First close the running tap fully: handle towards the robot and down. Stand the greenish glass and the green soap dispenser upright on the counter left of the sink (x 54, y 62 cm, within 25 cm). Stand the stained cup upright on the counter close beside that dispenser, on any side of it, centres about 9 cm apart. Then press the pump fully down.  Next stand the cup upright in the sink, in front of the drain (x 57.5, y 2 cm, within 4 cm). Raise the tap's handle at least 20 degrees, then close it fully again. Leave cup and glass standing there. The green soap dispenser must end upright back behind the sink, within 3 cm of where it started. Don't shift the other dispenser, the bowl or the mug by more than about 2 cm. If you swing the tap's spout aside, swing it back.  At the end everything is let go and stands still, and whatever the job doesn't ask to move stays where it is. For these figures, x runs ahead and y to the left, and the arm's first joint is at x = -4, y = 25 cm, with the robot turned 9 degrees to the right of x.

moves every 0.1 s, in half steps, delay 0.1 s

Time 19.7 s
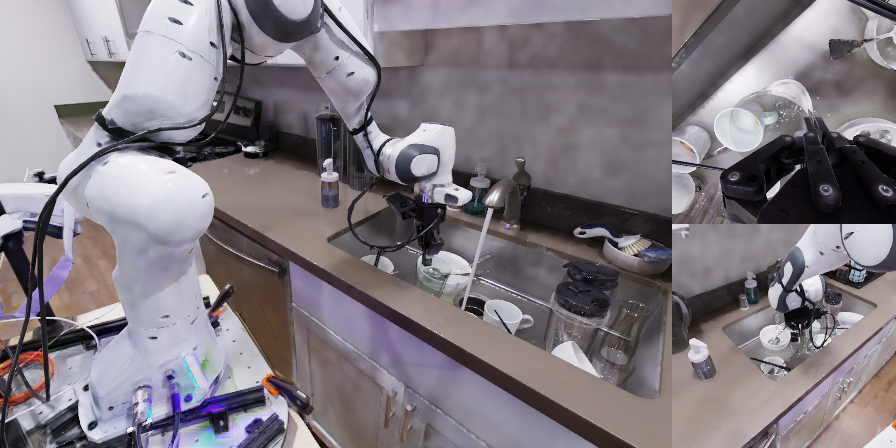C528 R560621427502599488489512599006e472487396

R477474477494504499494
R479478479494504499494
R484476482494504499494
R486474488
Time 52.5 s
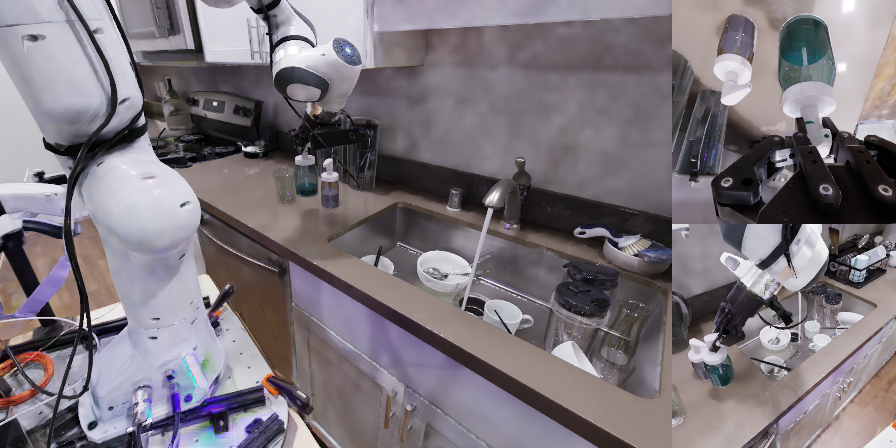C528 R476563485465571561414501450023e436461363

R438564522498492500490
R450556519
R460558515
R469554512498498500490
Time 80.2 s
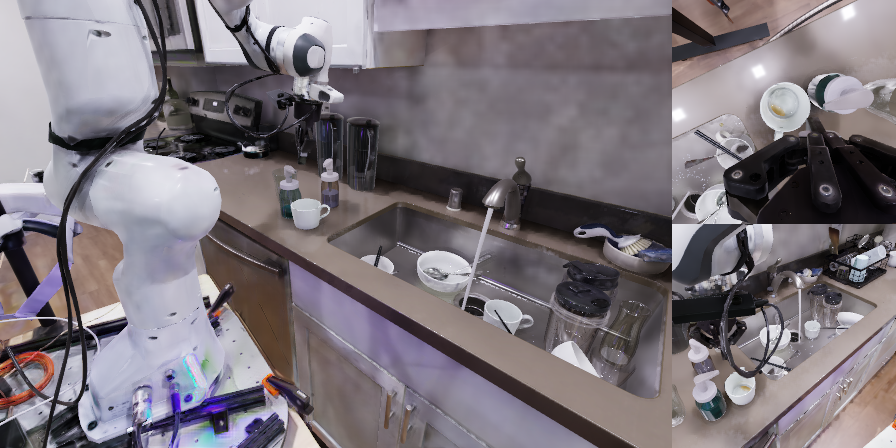C528 R474567479486599500470495595000e441463373

R472494548496524482500
R482506549496520484500
R488510548496518486500
R490514550498516486500
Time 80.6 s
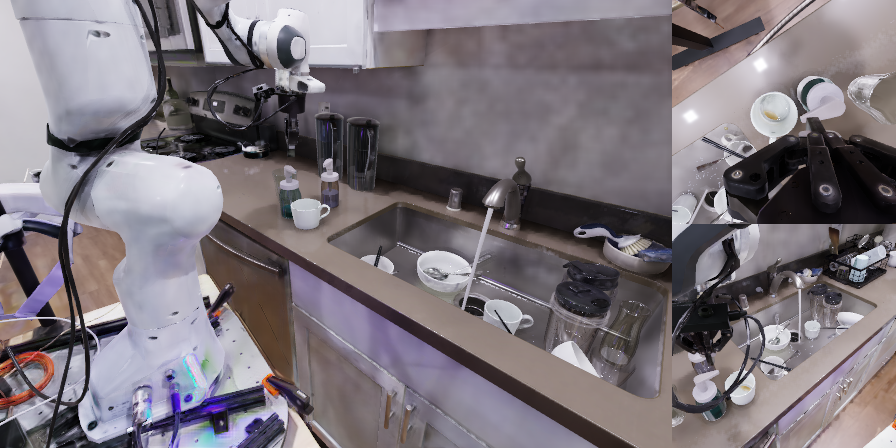C528 R468565483492600500479498598000e439463373

R488514550498514488500
R490514546498512488500
R492512543497510490500
R493512541497508490500
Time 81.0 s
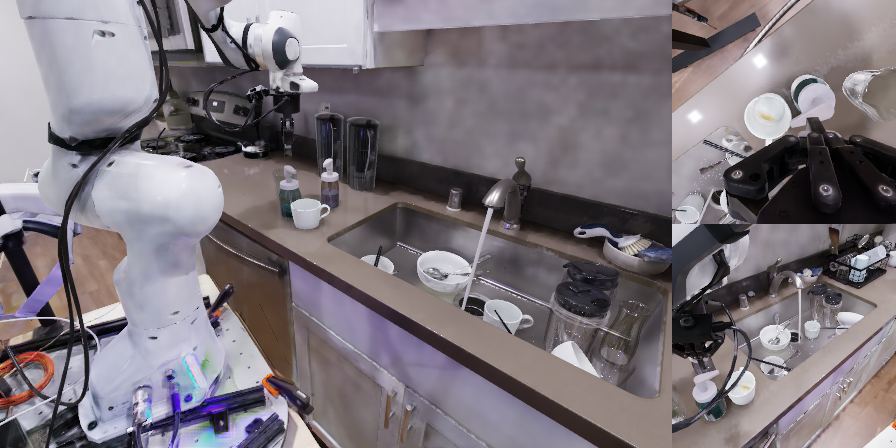C528 R466566486496600501485499599000e439464375

R493512541497508490500
R493512541497508490500
R495512537499506492500
R498510533499506492500
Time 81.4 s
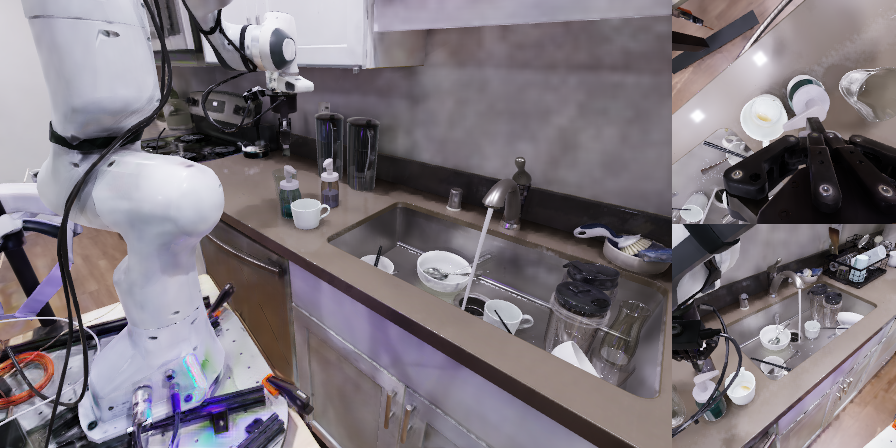C528 R464566488498600500487500599000e439464376

R502510528499504494500
R503508526499504494500
R503508524499502494500
R503508524497502494500
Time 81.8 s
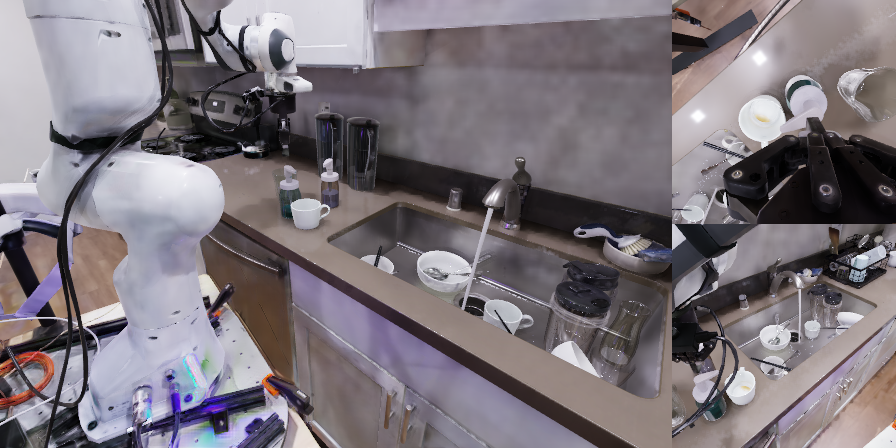C528 R464566489499600500488500599000e439465378

R503508522
R500508516
R501504508
hold
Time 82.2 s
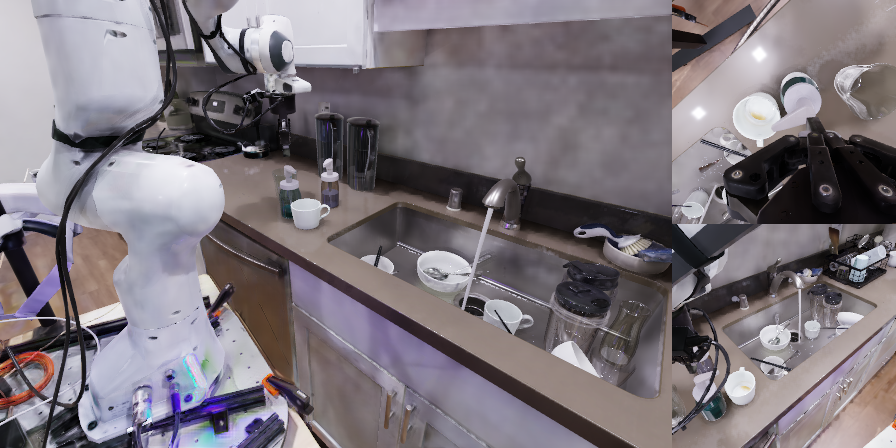C528 R464568492501600500489500599000e440465380

R501496496
R499494494
R499496492
R499496490
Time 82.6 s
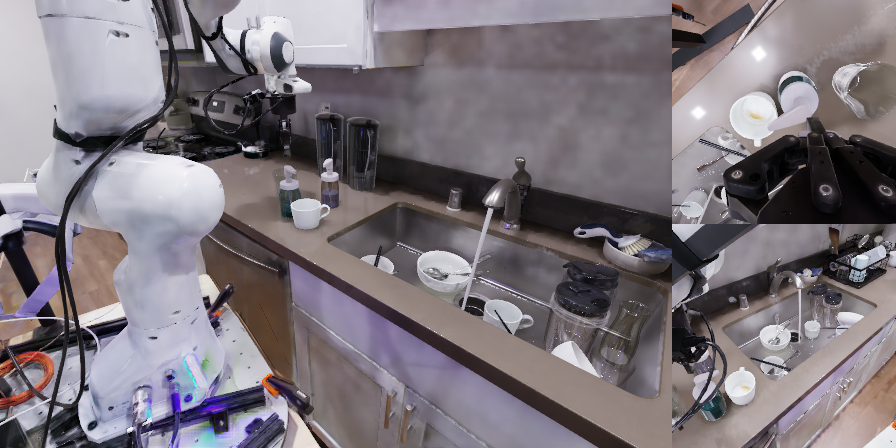C528 R465568493501600500489500599000e440466381

R499498490
R499498492
R499496492
R499496494
R499496496
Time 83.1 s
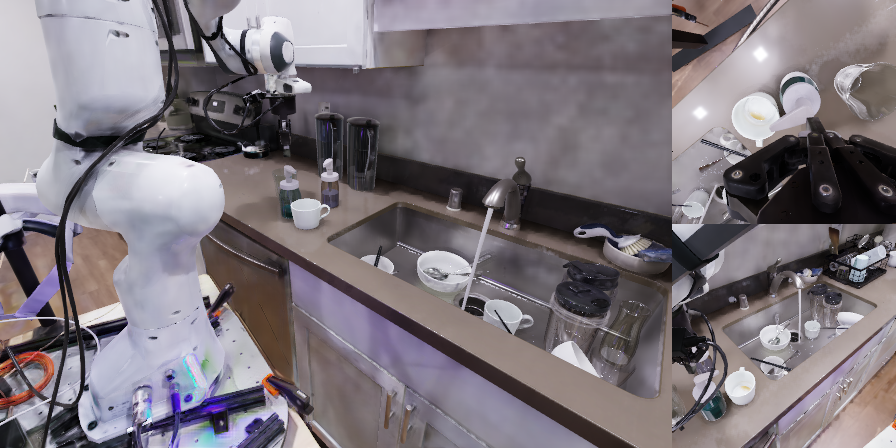C528 R465568492500600499489501599000e440466380

R499496496
hold
hold
hold
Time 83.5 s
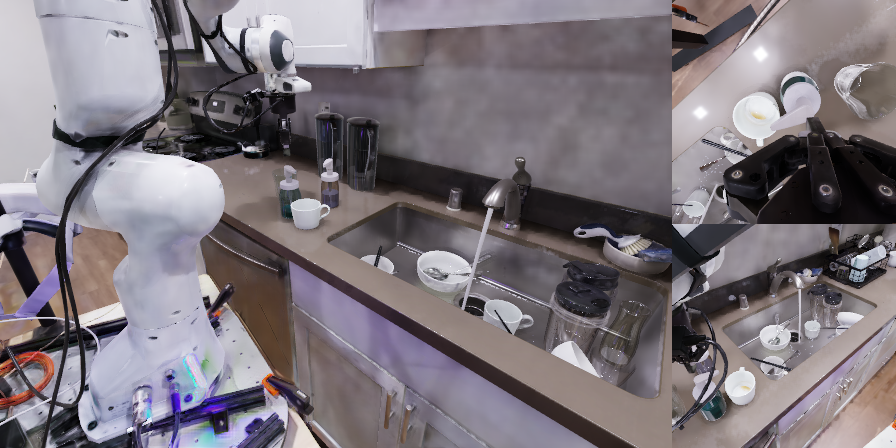C528 R465567492501600499489501599000e440466380

R500504498
R500504498
R500504498
R500522498
R498542500
R499554504
R499562510
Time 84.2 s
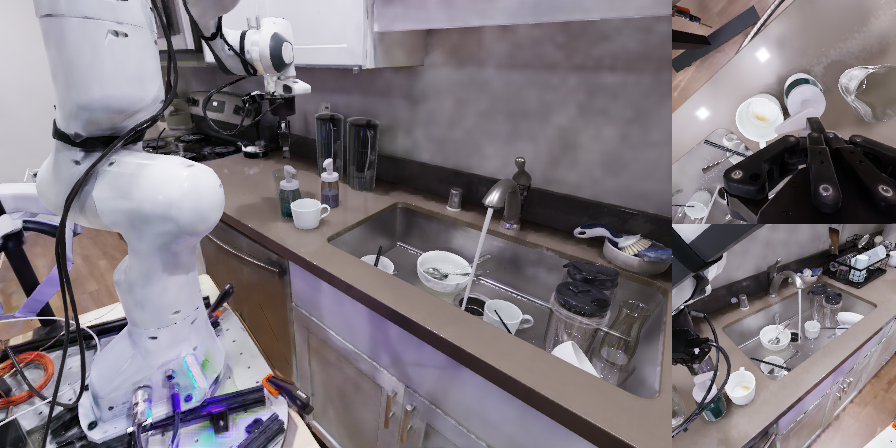C528 R464570490500600497489503599000e440466380

R502564514
R502566514
R502560514506500499500
R502560512
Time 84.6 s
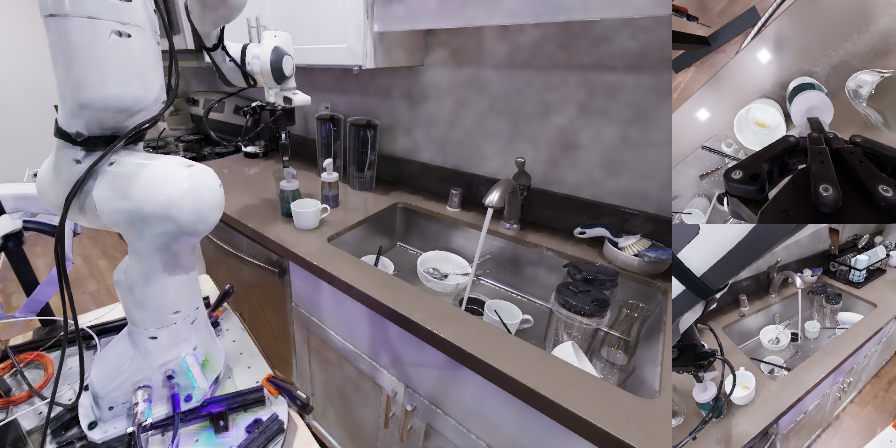C528 R464576490500600498488502599000e440466382

R501566508
R501562508
R501564506
R501564506
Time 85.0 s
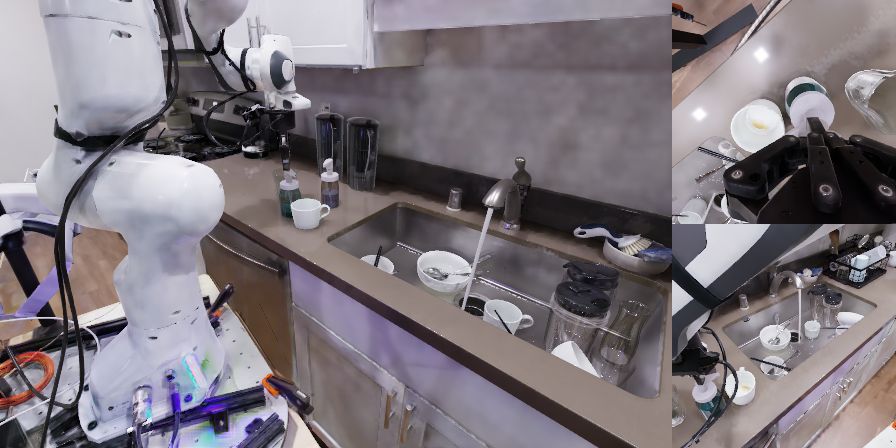C528 R464578490500600499488501599000e440466382

R501566506
R501568506
R501572504
R501574504
